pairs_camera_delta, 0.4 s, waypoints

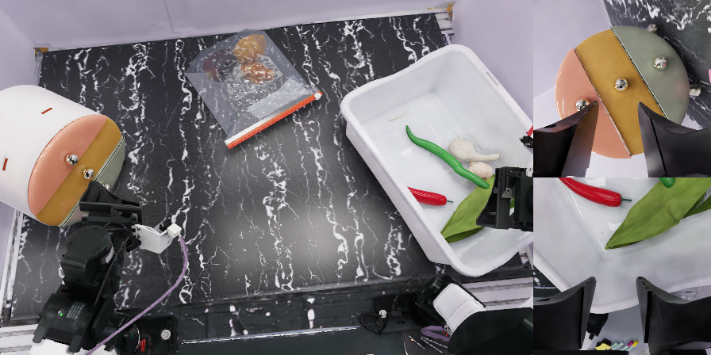R 417 72 669, -12 2 99, 99 7 12, 51. L -317 38 701, -12 -69 71, -22 72 66, 51. Camera 825, -1 -35 -94

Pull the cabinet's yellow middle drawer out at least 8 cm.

R: position x=-22 y=-30 z=+35 rotation rx=+14.6 ry=-14.1 rz=-29.0 grip=-6 | L: position x=+0 y=+0 z=+0 rotation rx=+0.0 ry=+0.1 rz=+0.0 grip=+1
